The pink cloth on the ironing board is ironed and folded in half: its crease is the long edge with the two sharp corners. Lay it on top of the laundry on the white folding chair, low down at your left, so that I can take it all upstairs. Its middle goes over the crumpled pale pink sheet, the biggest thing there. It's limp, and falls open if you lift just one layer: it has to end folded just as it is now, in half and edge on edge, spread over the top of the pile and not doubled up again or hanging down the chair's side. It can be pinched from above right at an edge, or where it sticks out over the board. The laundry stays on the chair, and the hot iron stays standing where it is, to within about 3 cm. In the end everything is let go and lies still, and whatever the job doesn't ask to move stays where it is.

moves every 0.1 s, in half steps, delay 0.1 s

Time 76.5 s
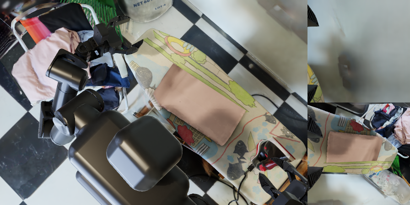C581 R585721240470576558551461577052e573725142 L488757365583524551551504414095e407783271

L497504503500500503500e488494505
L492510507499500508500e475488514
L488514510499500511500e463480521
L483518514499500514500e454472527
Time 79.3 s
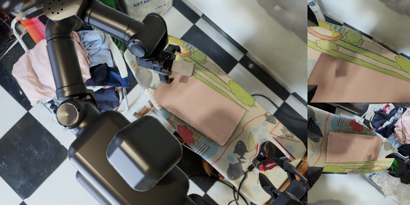C581 R584721240470576558551461577052e573725142 L524777330538591518474530408095e435706352

L532512393491524511500e594518498
L524508400491520508500e583520495
L519506409492518507500e572520491
L514504422492516507500e562516489
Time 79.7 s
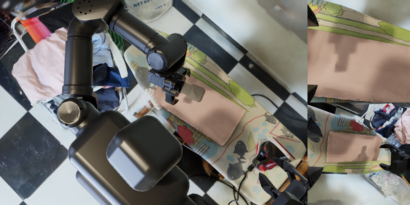C581 R584721240470576558551461577052e573725142 L529779309533594507457522412095e454709352

L509502437494512505500e547514491
L507500457496508501500e533512492
L503500473497506500500e517508496
L501500489e509504498
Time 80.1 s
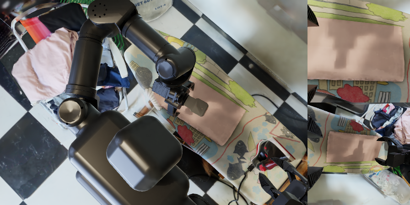C581 R584721240470576558551461577052e573725142 L531780297531595501450517415095e463712350

hold
hold
hold
hold
L500518476500502516460
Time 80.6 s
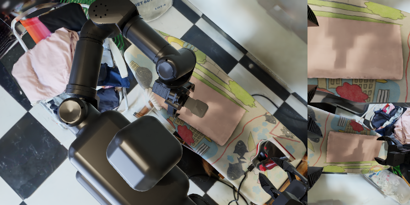C581 R584721240470576558551461577052e573725142 L531780297531595500450517415095e463712350

L502536453499502530460
L505530466501500523460
L506534473503500521464
L504546462502500527480
